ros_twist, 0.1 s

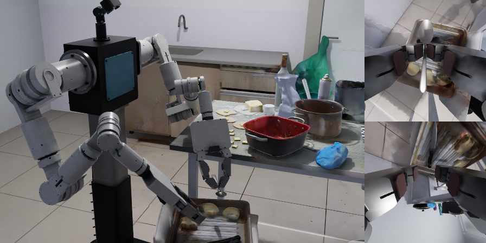R 554 -259 -65, 44 51 -74, -70 71 7, 59. L 552 -33 -78, 35 -41 -84, -82 -56 -7, 17. Base. Head 20 57. Camera 1032 -1398 734, -40 85 -34, 90 43 0

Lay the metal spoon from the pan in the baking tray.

right_twist: {linear: {x: 0.000, y: 0.000, z: 0.000}, angular: {x: 0.00, y: 0.00, z: 0.00}}
right_gripper: {position: 0.056}
left_twist: {linear: {x: -0.039, y: -0.040, z: -0.222}, angular: {x: 0.08, y: 0.05, z: -0.02}}
left_gripper: {position: 0.016}
cmd_vel: {linear: {x: 0.000, y: 0.000}, angular: {z: 0.00}}
head: {pan: 0.00, tilt: 0.00}
